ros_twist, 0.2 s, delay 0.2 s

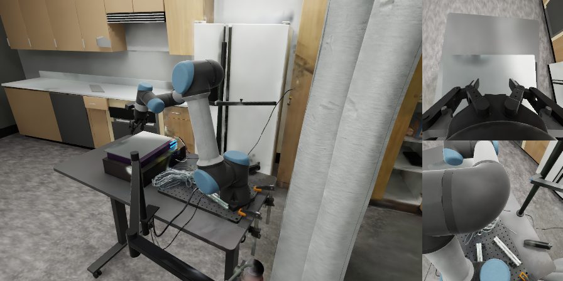R 633 219 212, 30 15 -94, 47 -88 0, 74. Camera -703 661 746, 73 -54 -41, -59 -80 0

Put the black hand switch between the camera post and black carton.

twist: {linear: {x: -0.140, y: -0.213, z: 0.111}, angular: {x: 0.01, y: -0.06, z: -0.52}}
gripper: {position: 0.074}
